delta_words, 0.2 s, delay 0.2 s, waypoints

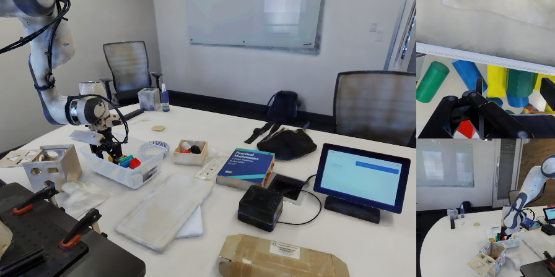R -433 574 924, -1 100 0, -93 -1 37, 72. Camera 642, -1 45 89, 100 3 0

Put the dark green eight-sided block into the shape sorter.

R right 2 down 18 away 8 ccw 1 close 1
